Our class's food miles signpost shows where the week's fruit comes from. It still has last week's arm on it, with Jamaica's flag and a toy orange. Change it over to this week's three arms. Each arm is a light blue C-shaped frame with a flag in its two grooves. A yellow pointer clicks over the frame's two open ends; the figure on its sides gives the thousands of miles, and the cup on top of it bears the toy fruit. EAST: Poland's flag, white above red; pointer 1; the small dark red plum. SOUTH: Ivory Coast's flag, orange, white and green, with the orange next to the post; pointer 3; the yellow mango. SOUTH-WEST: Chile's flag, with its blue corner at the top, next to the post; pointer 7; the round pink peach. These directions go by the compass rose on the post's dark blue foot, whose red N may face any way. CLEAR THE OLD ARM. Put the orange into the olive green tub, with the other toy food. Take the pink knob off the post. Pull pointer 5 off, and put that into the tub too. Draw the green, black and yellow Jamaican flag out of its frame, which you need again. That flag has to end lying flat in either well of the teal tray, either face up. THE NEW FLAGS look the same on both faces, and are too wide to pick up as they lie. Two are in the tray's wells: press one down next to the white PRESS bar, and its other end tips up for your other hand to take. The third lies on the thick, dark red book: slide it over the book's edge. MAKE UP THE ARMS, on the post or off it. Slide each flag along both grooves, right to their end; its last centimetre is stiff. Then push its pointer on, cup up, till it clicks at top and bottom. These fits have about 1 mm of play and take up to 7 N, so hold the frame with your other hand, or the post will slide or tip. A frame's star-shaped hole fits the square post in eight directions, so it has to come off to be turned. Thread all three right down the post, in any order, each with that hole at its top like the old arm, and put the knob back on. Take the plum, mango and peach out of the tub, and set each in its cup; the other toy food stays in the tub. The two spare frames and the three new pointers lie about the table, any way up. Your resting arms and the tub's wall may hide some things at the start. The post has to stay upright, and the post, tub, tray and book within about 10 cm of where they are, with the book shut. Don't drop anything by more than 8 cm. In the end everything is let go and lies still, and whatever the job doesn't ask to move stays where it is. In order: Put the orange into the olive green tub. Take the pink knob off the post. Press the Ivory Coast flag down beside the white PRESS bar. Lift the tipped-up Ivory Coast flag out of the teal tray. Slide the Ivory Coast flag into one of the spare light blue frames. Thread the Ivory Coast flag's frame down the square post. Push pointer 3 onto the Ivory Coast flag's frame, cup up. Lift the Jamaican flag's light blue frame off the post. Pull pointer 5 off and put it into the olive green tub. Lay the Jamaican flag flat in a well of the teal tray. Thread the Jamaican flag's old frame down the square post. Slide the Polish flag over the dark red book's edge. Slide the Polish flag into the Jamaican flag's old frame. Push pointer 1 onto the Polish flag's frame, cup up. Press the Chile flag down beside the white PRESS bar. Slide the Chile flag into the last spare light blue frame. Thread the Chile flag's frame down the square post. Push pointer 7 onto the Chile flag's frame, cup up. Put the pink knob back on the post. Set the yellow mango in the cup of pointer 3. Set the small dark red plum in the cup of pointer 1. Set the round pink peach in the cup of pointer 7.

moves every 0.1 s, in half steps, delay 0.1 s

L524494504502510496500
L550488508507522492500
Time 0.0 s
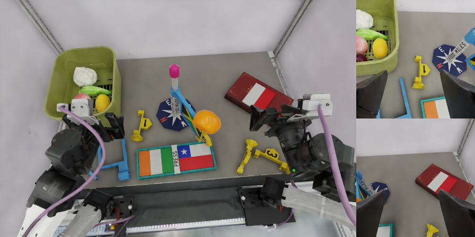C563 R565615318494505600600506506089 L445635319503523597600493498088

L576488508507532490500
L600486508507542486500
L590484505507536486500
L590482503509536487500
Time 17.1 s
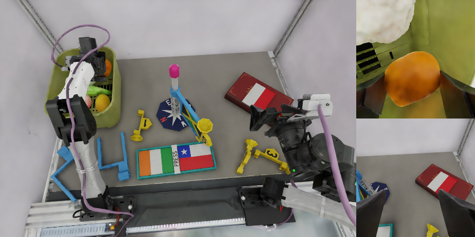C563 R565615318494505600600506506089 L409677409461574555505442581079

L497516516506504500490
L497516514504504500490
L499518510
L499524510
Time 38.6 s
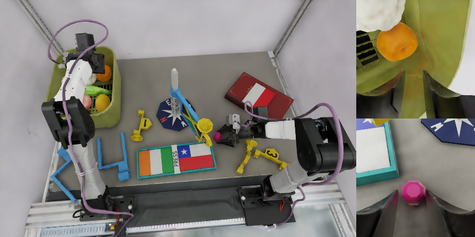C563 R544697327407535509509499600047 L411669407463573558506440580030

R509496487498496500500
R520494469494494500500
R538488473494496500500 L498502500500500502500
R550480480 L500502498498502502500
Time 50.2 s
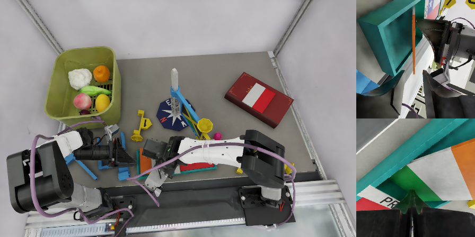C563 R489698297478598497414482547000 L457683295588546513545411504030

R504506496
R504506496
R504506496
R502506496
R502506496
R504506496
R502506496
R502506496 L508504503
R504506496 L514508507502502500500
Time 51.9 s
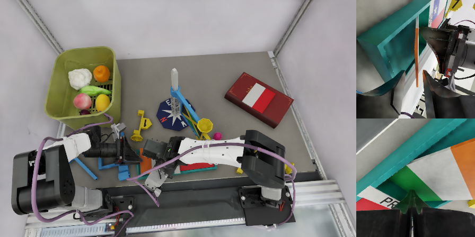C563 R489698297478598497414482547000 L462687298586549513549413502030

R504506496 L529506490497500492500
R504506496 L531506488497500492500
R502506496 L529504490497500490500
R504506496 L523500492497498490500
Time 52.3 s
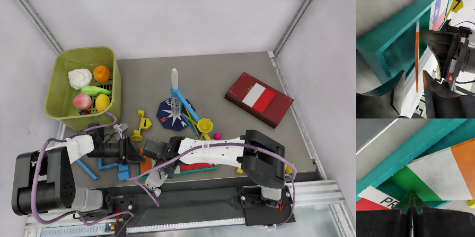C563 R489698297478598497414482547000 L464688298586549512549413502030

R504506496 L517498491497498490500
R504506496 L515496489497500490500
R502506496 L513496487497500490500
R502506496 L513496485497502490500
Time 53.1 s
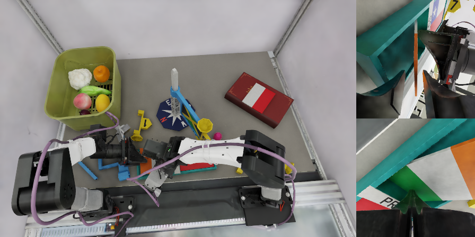C563 R489698297478598497414482547000 L466689297588546512546411504030

R504506496
R502506496
R502506496
R504506496
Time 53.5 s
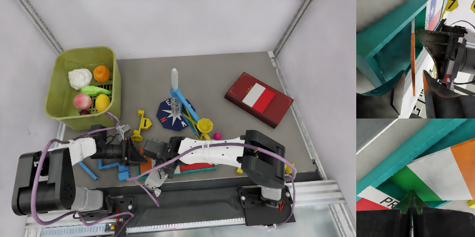C563 R489698297478598497414482547000 L466688297588545512545411503030

R502506496 L498502500500500502470
R502506496 L498502500500500502470
R502506496 L498502500500500502481
R502506496
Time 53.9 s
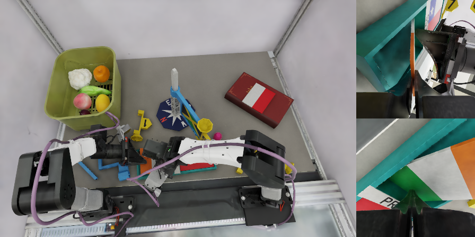C563 R489698297478598497414482547000 L466688297589545512545411503004

R504506496
R504506496
R515494493496500494500 L497494492496500502497
R525482490495500488500 L493484481492502501497
R525456490495500490500 L487470481494502500497
R523430492497500490500 L481456483494502500497
R514406495496502496500 L481444487494500498497
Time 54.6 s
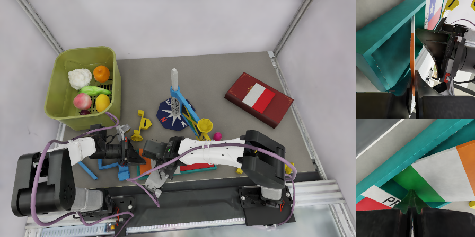C563 R490697296481598496413485547000 L465686296588545511545411502004

R508388499496502500500 L481438493496498496497
R500376498493506512500 L492438497501498492497
R496366498489510519500 L500438502505498488497
R502362502484516525500 L518440501515504485497
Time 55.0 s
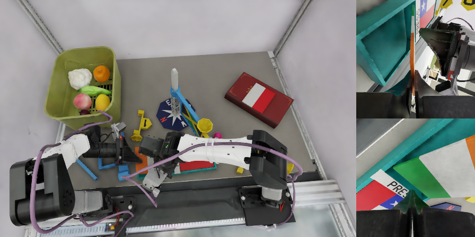C563 R489686295480598493414486548000 L463680295589545511545411503004

R505360510480520531500 L530438502521508482497
R509386513482518527500 L528448504521508484497
R517388517480522529500 L533450509529510484497
R517386515478522530500 L533452515535510485497
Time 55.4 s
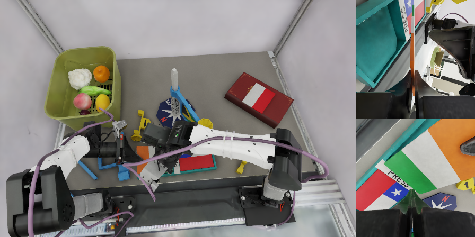C563 R489673296468594486420481556000 L467674294591539511540409494004

R519382517476524532500 L532452524545510485497
R517378519475524534500 L530452530551510486497
R517386515475522534500 L523454540551508488497
R519396509474520532500 L521454544553506490497
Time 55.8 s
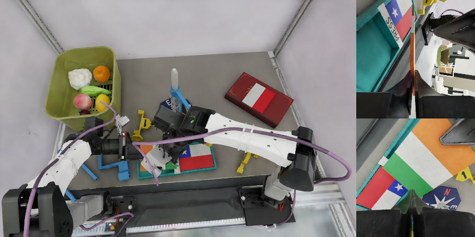C563 R492662299455587480429479568000 L471669297593534514537412471004

R521404510474518530500 L516450547553504492497
R521406510476518530500 L514444551557502494497
R521408510476518528500 L512438553557502494497
R521406508478516528500 L510434555559500494497
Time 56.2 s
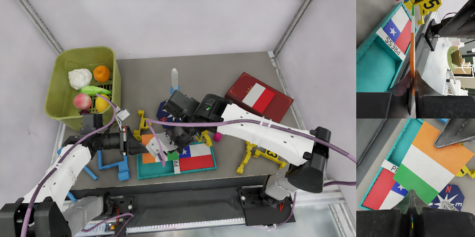C563 R495655302445579474439482577000 L472664302593529520536421450004

R523406508478516528500 L508426557560498497497
R525406508478516530500 L508418559562498497497
R529402508480516531500 L508410557564496497497
R532402506480516531500 L508406559564494497497
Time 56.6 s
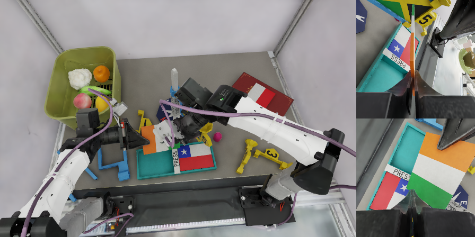C563 R498648304435570471447486584000 L473657308594522527535434433004

R534404505480514531500 L508396559566494497497
R538406501480514531500 L508390557568492497497
R542404499480514529500 L510382553570490497497
R546402495478514528500 L512378547571488495497
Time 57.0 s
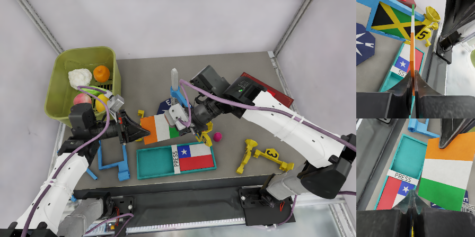C563 R502639307425560471457488589000 L475647312594513532534452419004

R553400490476514530500 L519370538573490491497
R557396488476514530500 L524366530573490487497
R567388485475518534500 L533366515570494481497
R574384481475520534500 L542366501568498477497
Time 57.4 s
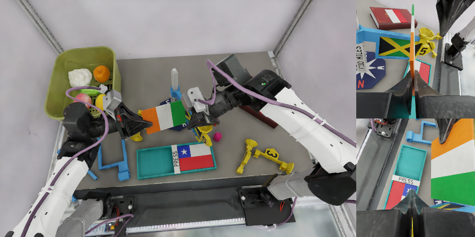C563 R509630309417549473465494594000 L478637314594502533532472410004

R575390484477520534500 L547388486556504474497
R569406483482518529500 L546412477544506475497
R559426484484516523500 L540436477532506476497
R541446483487510517500 L527458490521500482497
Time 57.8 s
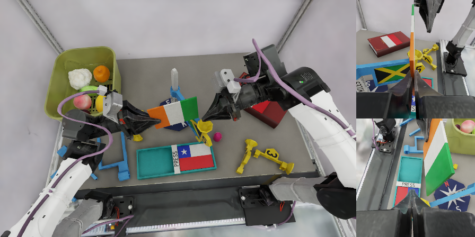C563 R520617310408534481480498598000 L487624308597487521520493402004

R535454483491508515500 L521468494515498483497
R529458482493506514500 L516472499511496485497
R529462486495508512500 L516476497509498485497
R527464486497506510500 L514478501507496486497
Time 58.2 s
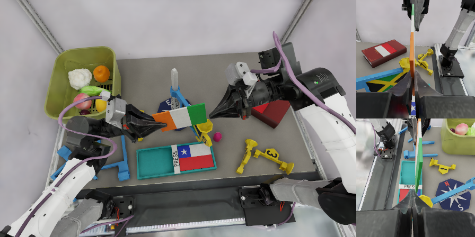C563 R524613311405528485484501599000 L491622305597482514513498401004

R525466486497506510500 L512480503507494486497
R521470486499504508500 L506482506505492488497
R519470485499504508500 L506482506505492488497
R519470485502504506500 L505484508503492488497
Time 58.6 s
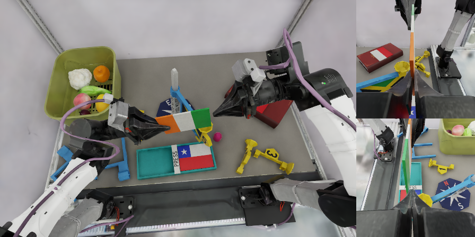C563 R526612311404526487487502599000 L493622303597480510510500401004

R523470488502506506500 L510484505503494488497
R521472488502506506500 L507486509501492488497
R517472485502504506500 L503486512501490490497
R513474483504502506500 L499486516501488490497
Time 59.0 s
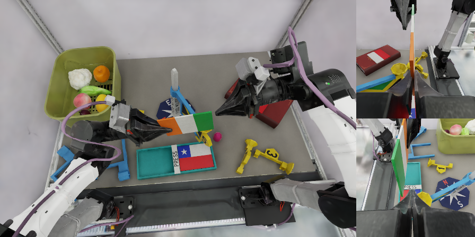C563 R527611312404526489489503599000 L494622301598479507507500400004

R511476485504500506500 L499486518501488490497
R511478487502500506500 L499484518501488490497
R509478487 L499486518501488490497
R509480487 L499488518499488492497
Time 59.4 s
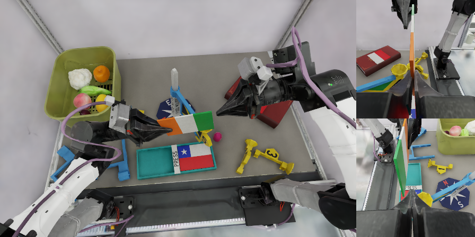C563 R528610311404524489490504599000 L494621302597478508509501400004

R505484488 L499490514498490494497
R502488494 L499492510498494496497
R500494500 L500496504
R500496504
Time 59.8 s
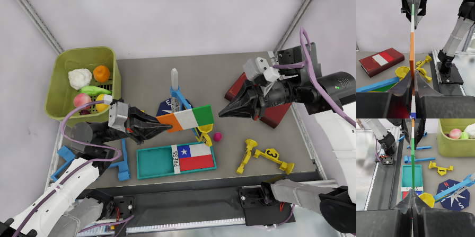C563 R529608309403523489489502599000 L494620303596475513513500401004

R500500504
R500500504
R500504504
R500504504
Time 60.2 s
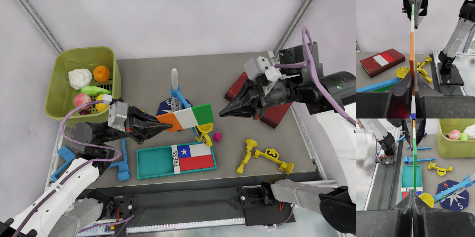C563 R529608309403523489489502599000 L494620303596475513513500401004

R500504504
R498504504
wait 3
R500500502502500498530
R500500502502500498530
R500500502502500498525
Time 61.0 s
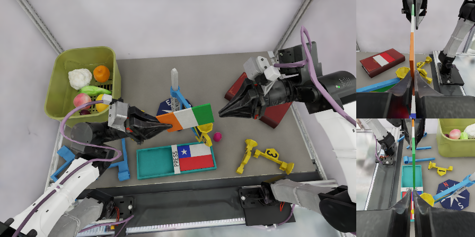C563 R529608310403523489489503599028 L494620303596475513513500401004

hold
hold
hold
hold
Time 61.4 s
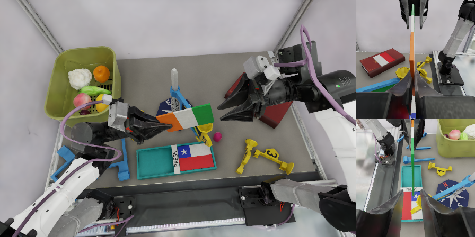C563 R529608310403523489489502599030 L494620303596475513513500401004

R492504501
R484504501
R476506502
R472506502498500498500
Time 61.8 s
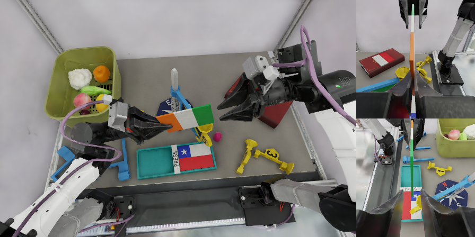C563 R528608310403523489489501599030 L494620303596475512513500401004

R470508500
R468508500
R470510502
R480506502
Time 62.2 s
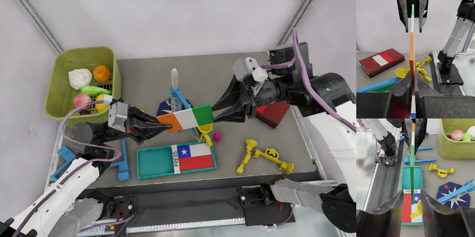C563 R523609309404524487487502599030 L494620303596475512513500401004

R484500505
R482502501
R480504498
R478506498
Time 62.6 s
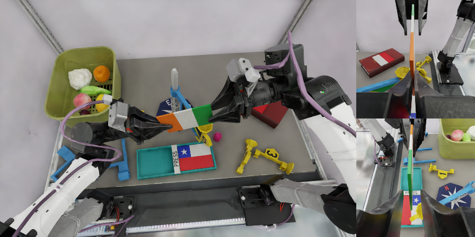C563 R520610309404525487487503599030 L494620303596475512513500401004

R482504501
R486502501
R492500501
R496498500
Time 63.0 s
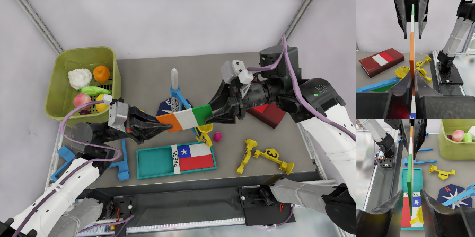C563 R518611309404525487488503599030 L494620303596475512513499401004

hold
hold
hold
R498500498500502502470
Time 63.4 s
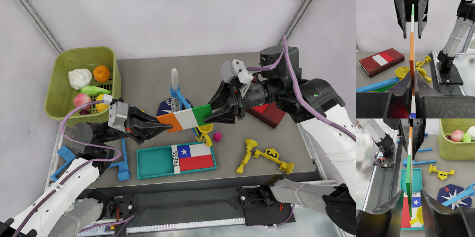C563 R518610309404525488488503599030 L494620303596475512513499401004

R498500500500502502470
R498500502500500500482
hold
hold
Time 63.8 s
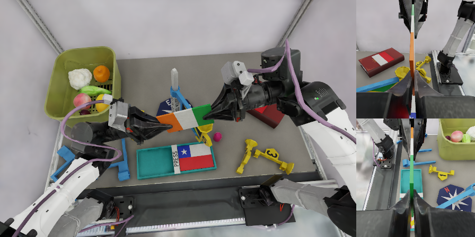C563 R518611309404524489489502599004 L494620303596475513513499401004

hold
hold
hold
hold
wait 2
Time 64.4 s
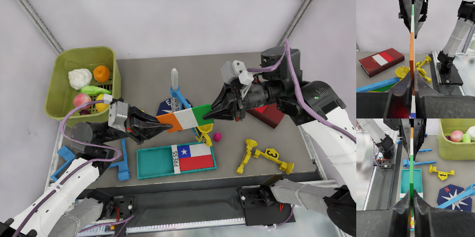C563 R518610309404524489489503599004 L494620303596475513513499401004

hold
hold
L500500500502500500527
L500500500502500500527
L500500500502500500523
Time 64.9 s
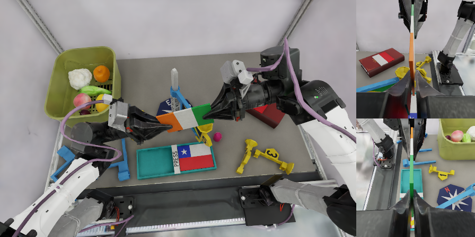C563 R518611309404525488489504599004 L494620303596475513513499401028

R502494496
R504492494
R504492494
R504492494
R504492494 L487496487502506498500
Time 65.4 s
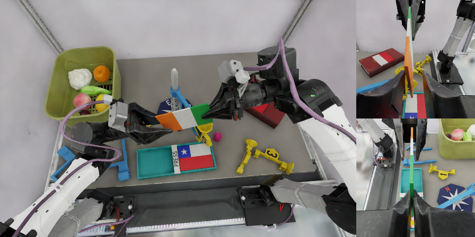C563 R517611310404525488489504599004 L494620303596475512513500401030

R502496496 L474492474504512496500
L451508486496504498500
L435522505488496501500
L436540527472486502500
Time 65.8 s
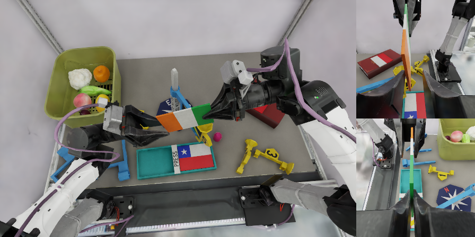C563 R518610309404524489489502599004 L489622302596474511512501401030

L445548540462482501500
L466538531466486499500
L475542536460484497500
L481548543454482497500
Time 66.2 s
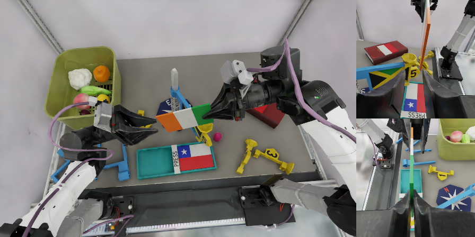C563 R518610309404524489489502599004 L482627306595477521519490402030

L480560553444476496500
L477566562438470495500
L479572563434468497500
L481576561434466499500
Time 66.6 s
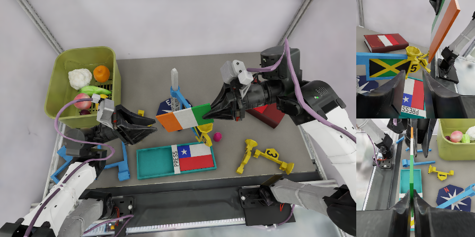C563 R518610309404524489489502599004 L481633310593482533526469409030

L482580555434466501500
L484584549438466503500
L483586543441466506500
L483586535443468510500
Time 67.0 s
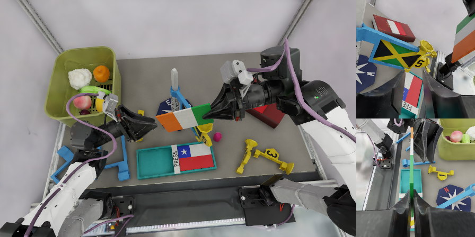C563 R518610309404524489489502599004 L480642317587494549538446425030

L484588527445468512500
L480586521447468516500
L477582514448468518500
L473580510452468520500
